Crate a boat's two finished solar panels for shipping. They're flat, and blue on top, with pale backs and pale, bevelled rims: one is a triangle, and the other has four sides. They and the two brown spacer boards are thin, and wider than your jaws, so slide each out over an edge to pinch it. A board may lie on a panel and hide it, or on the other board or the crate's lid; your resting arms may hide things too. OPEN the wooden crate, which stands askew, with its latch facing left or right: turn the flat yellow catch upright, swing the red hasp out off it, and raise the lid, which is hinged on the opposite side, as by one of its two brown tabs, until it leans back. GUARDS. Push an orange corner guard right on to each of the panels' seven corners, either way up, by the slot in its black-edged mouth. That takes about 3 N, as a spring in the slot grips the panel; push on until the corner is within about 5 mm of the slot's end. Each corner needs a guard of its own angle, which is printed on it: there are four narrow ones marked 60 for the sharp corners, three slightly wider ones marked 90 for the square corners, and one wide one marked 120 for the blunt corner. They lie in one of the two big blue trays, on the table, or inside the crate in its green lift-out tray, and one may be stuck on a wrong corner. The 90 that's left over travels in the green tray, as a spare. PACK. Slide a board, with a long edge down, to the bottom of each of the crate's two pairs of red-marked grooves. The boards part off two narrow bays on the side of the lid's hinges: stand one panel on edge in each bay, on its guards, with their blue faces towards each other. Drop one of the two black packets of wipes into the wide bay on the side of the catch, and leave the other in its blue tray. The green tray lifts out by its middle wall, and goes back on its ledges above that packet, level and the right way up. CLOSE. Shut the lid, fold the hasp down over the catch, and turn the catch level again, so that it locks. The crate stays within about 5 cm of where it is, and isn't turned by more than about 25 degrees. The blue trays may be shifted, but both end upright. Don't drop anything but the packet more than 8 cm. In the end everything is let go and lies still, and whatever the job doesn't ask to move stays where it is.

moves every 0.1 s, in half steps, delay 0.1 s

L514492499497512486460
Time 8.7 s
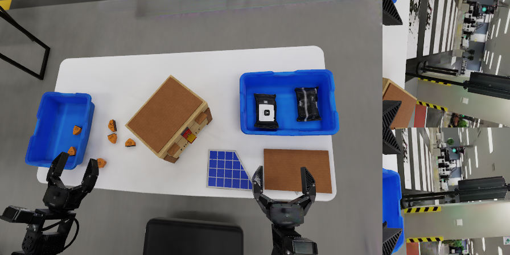C573 R534654271504494600600507497104e502632134 L395640278522509597597485479104e378623132

L526484500494524474460
L530474501491528469460e418500526
L534472501491532465470e401498533
L544472500489536467484
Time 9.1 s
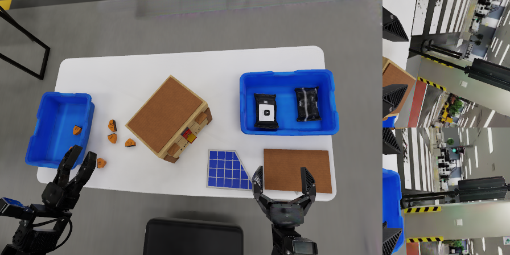C573 R534654271504494600600507497104e502632134 L401637278541508591586464465062e370623135

L542476502487534467492
L547470504485534465500
L551472505483534465500e444518568
L561468508483532469500e447520579
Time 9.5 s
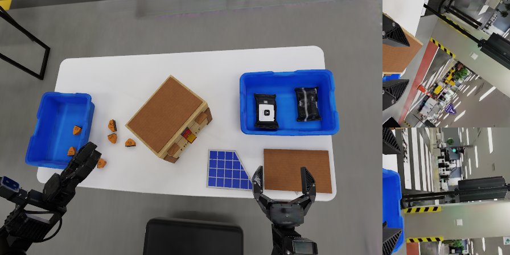C573 R534654271504494600600507497104e502632134 L412632277564504576562438451051e357626146

L571472511479532472500
L580474515478530480500
L580478521479526490500
L582482522482524498500
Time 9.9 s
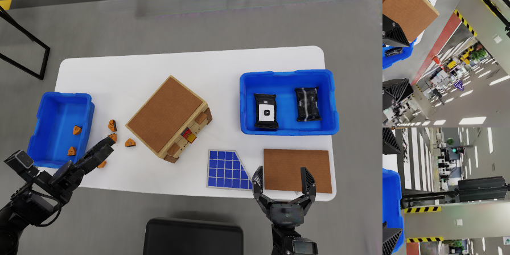C573 R534654271504494600600507497104e502632134 L427628279580503560539421452051e349630164

L585486526482522502500
L583492532483518514500
L580498539488514523500
L572502543492512527500
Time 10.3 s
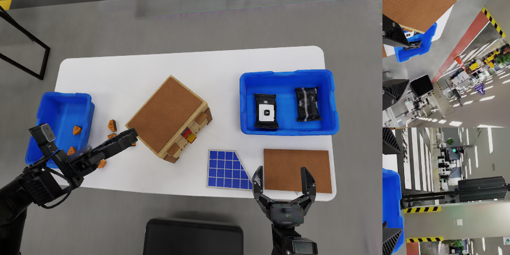C573 R534654271504494600600507497104e502632134 L444628285586517548539417460051e347634188

L566510544495512531500
L557516547499512536500
L553516551502510538500
L549522556504510540500
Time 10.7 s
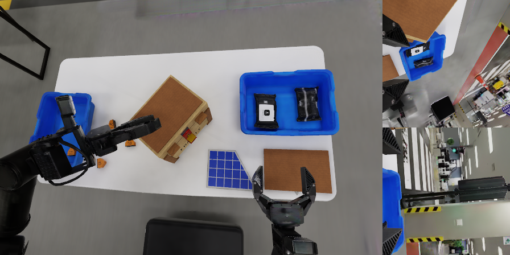C573 R534654271504494600600507497104e502632134 L455633295581541541556428460051e352630213

L548526558506512542500
L542532564508514547500
L537536571513514549500
L530542580517514551500
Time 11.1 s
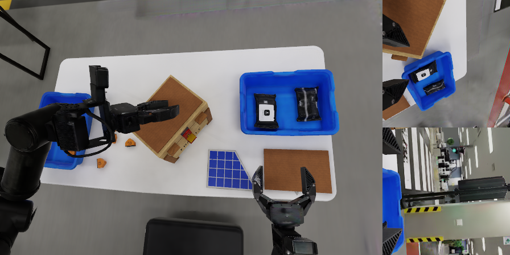C573 R534654271504494600600507497104e502632134 L464640307567564537573451451051e364621236

L523546578515516551500
L519544575516518547500
L513542575516518543500
L507536558513514535500
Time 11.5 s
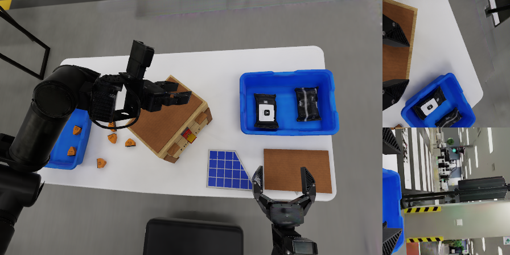C573 R534654271504494600600507497104e502632134 L468651322547580538577484438051e379606252

L504526546513510527500e543436528
L500516524505504516500e520460516
L493502513503500508500
hold
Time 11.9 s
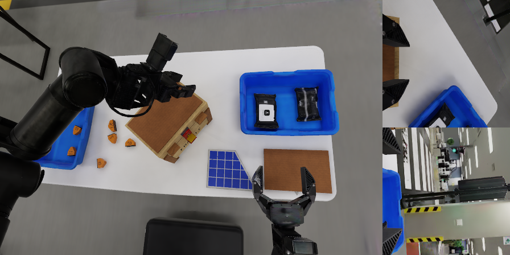C573 R534654271504494600600507497104e502632134 L469656330536584541575500434051e387596257

hold
hold
L502510504
L503522508
L501526510
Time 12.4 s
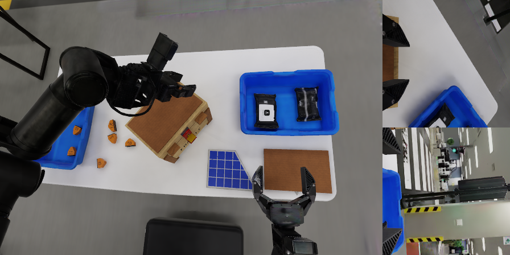C573 R534654271504494600600507497104e502632134 L470657330537584540575499433051e388596257

L501524510
L501524506
L498522502
L496514496
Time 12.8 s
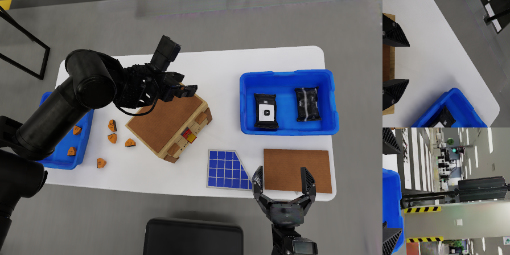C573 R534654271504494600600507497104e502632134 L470661332536584540575500433051e388596257

L491506493e484496501
L480502482e464502497
L469500471
L468504463
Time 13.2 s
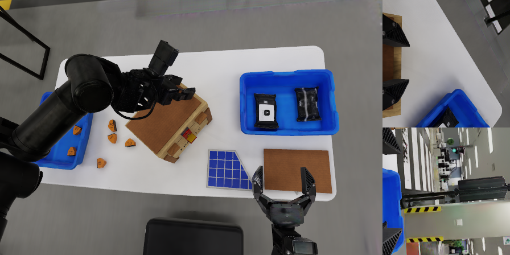C573 R534654271504494600600507497104e502632134 L467662329536584541575501434051e384597256

L470504461
L484502477
L497502490
L504474496500500496500
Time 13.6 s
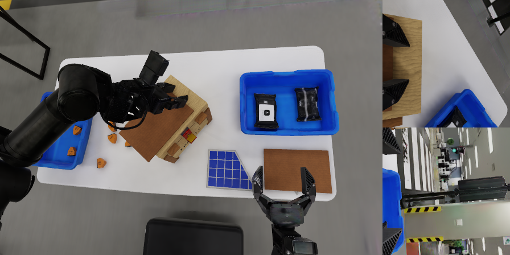C573 R534654271504494600600507497104e502632134 L462663324536584541575501434051e377600254

L502450496501500494500
L493430487506492477500
L485426473508486461500
L474438458508482455500
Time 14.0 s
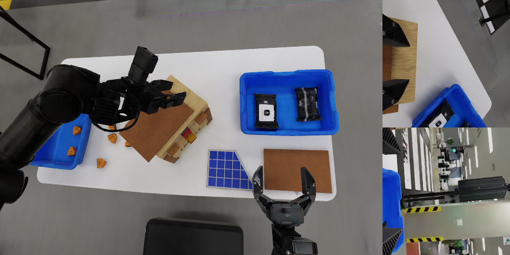C573 R534654271504494600600507497104e502632134 L462651322544578545577494436051e370602251

L475440452506482453500
L473444444504480453500
L469448443502478454500
L466460437496480456500
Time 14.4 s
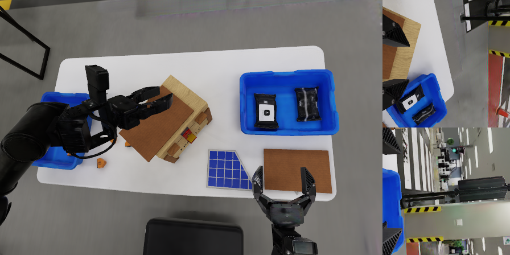C573 R534654271504494600600507497104e502632134 L457637314559557556579470447051e351613235

L462468435494480458500e446540393
L460480435490478463500e454534392
L460492433487478465500
L456504434485480467500
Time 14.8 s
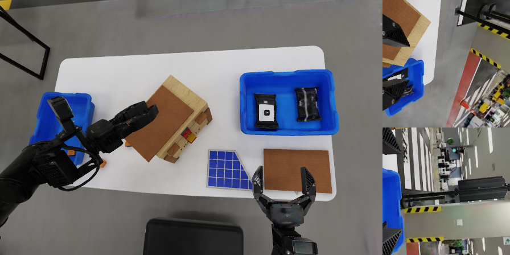C573 R534654271504494600600507497104e502632134 L449630302564541565574444462051e339620214

L458512434483482467500
L454528434479482470500
L454540434475482472500
L454556436475482472500
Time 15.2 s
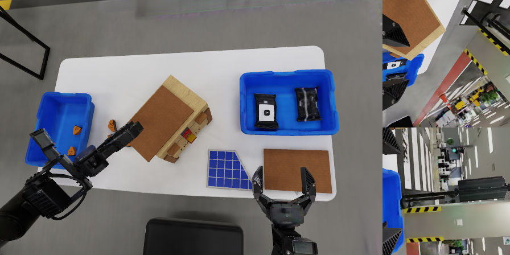C573 R534654271504494600600507497104e502632134 L440632290564534569562424479051e331618193

L454562440477482470500
L455574446477482470500
L457576452481482470500
L458580464485478465500e530514411
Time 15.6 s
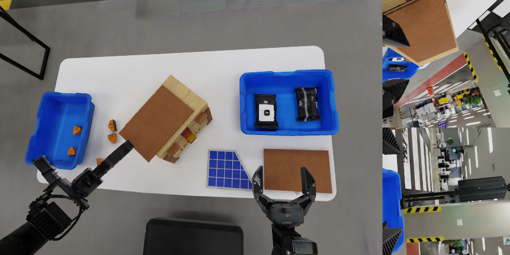C573 R534654271504494600600507497104e502632134 L431643279562529573544410498051e329614176

L461582470488476463500e546528411
L468576483498472462500
L475570492506470461500
L488552497509474467500
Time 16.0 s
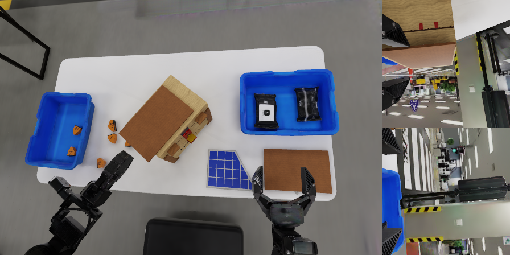C573 R534654271504494600600507497104e502632134 L424657275555513583516401505051e338620160

L492538505512478473500
L497516506509488485500
L500510502
hold
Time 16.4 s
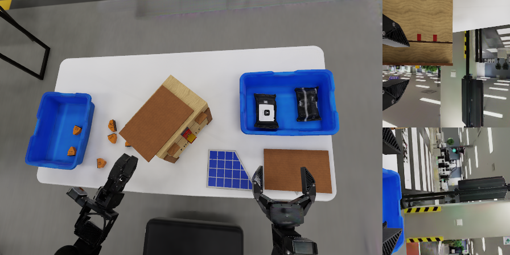C573 R534654271504494600600507497104e502632134 L423663275545500589500400500051e350628155

hold
hold
L506498522500500502473
L514498541500502502473
L521494548502502500481
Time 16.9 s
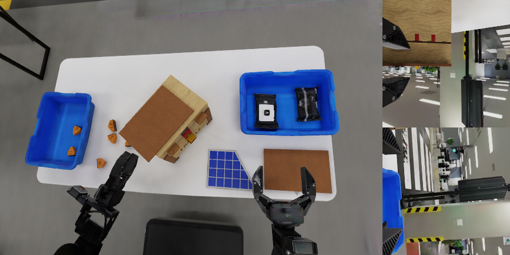C573 R534654271504494600600507497104e502632134 L423663277545500589501400500037e350629157

L522498546500500498493
L514500525
L505498508
hold
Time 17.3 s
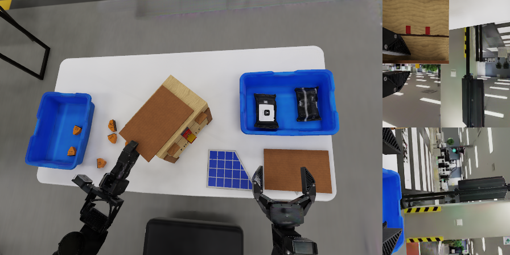C573 R534654271504494600600507497104e502632134 L427663284546500589500400500025e353633161

hold
hold
L500502500500500500476
L500500500500500500476
L500500500500500500485
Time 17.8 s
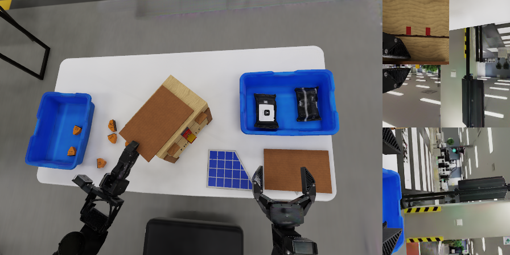C573 R534654271504494600600507497104e502632134 L427663284546500589500400500010e353633161

hold
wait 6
L498476496
L495454494
L484454459508500497496
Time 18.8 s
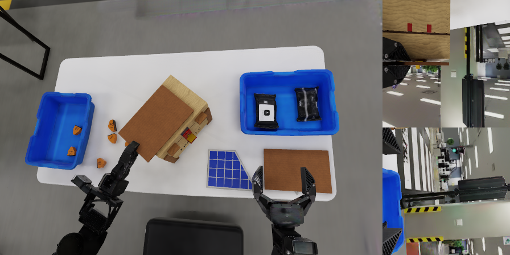C573 R534654271504494600600507497104e502632134 L427660284546500589500400500005e352632160

L475466426512500495496
L468490397512502495496
L463490385515502493496
L459502381511500493496e486434433
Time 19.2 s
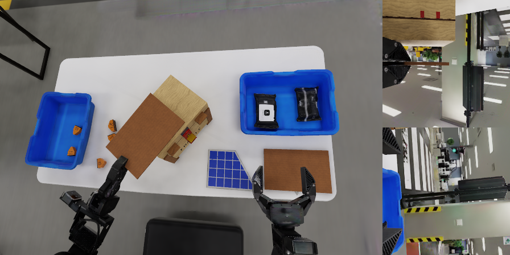C573 R534654271504494600600507497104e502632134 L421652268546488588494401490005e347623151

L459504381507500493496e490434437
L451518386504500496496
L448528390502502496496
L440560415494502501496
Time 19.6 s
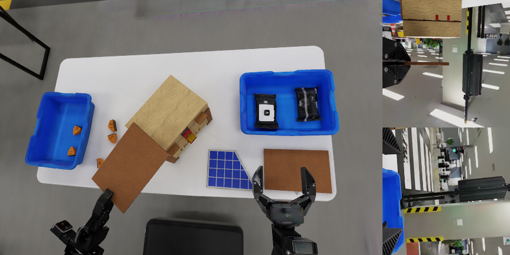C573 R534654271504494600600507497104e502632134 L412653245544479587488402483005e344611141

L436586438488504503496
L441604473489508507496
L448614499487508509496
L454612520491510511496
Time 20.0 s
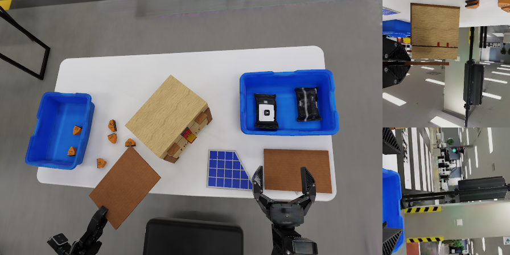C573 R534654271504494600600507497104e502632134 L400671234548487587489401491005e341609143

L460612526491512513496
L463602534493510513496e514554545
L469594531495508511496e522554544
L478574526497506508496
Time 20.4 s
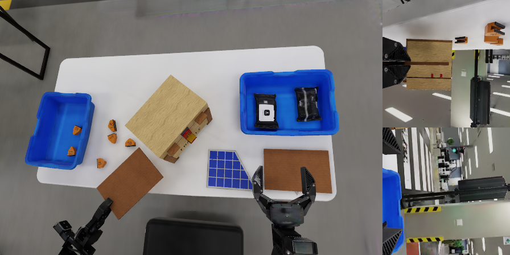C573 R534654271504494600600507497104e502632134 L392693239555496583496400498005e342618152

L484556522497506508496
L495528511498504504496
L500508502
L504502498
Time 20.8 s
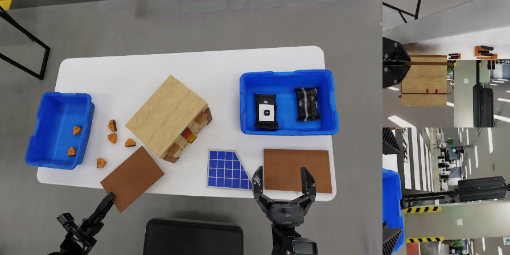C573 R534654271504494600600507497104e502632134 L389702242557500582500400500005e344624158

hold
hold
hold
hold
hold
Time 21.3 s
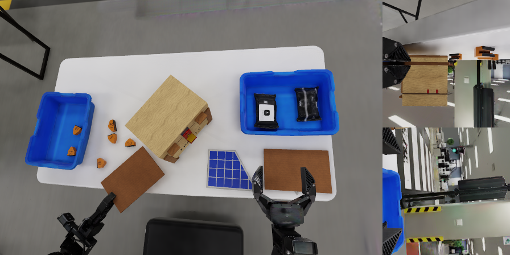C573 R534654271504494600600507497104e502632134 L389702242557500582500400500005e344625158

hold
L500518498
L500538496
L500540498
L500530502
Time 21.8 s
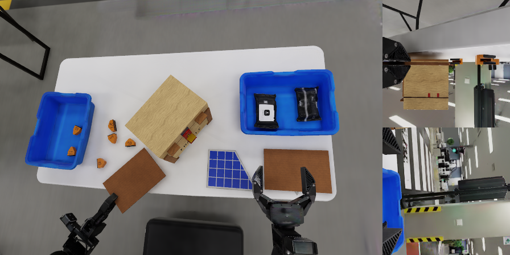C573 R534654271504494600600507497104e502632134 L390707241558500582500400500005e346628160

L500516502
L500506502
hold
hold
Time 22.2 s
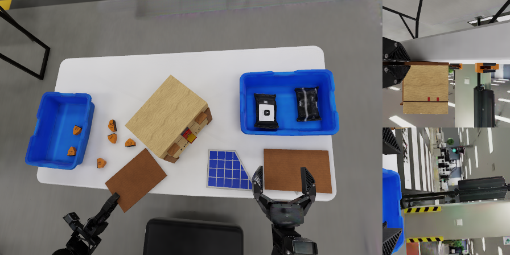C573 R534654271504494600600507497104e502632134 L390710242558500582500400500005e349630162

hold
hold
R483490516495492492460 L500500500500500500520
R465482531491484485460 L500500500500500500520
R442468550487478473460e590488500 L500500500500500500516
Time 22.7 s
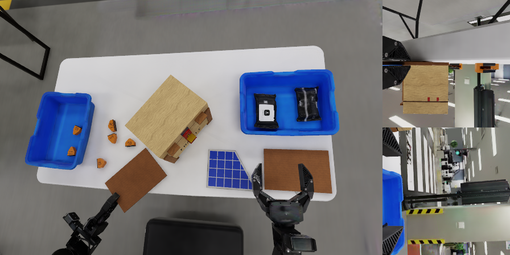C573 R532653273500497600600503500091e505631134 L390710242558500582500400500013e349630162

R425466561483474465460e619484509 L500500500500500500506
R405474561482474457460 L484500477
R401484559483478451466 L470500457
R408500547490486453479e555510547 L453484448496500502500
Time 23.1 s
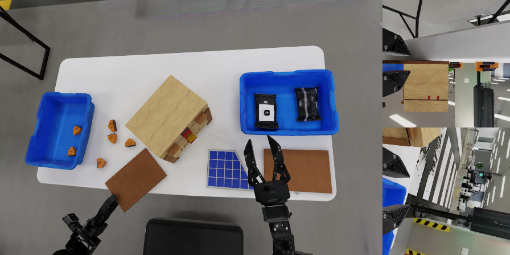C573 R517650285485514598595476518037e522630137 L388710239557499582499400499023e348629161

R419510534496494454492e536512545 L448462455494500505500
R421538515500498456500 L451434470498496504500
R424540507506500457500 L464414479500494502500
R431560494506498459500 L483404488
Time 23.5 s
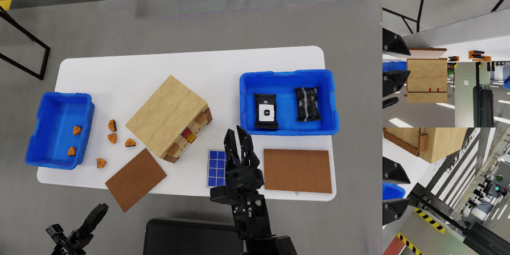C573 R502654291490521597580444520023e529632145 L379700232557502582502400501024e340618154

R435562490510496459500 L493404493502498500500
R440566484514492458500 L506410495504500498500e475430472
R444566479516490458500 L514420497502502496500e482438478
R452566476518484456500 L516438497500504496500
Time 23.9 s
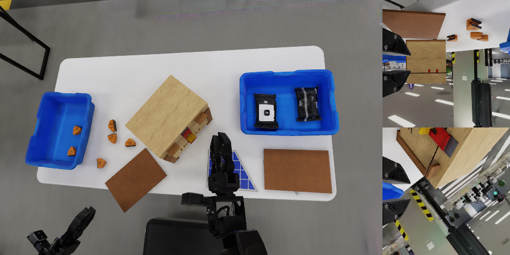C573 R491666289494513599558420514023e529635149 L379682230556501583502400499024e332603149

R451562474518478458500 L512454499
R460556476518474460500 L504476502
R462548475517470462500 L500492502
R468538479517468462500 L496498502
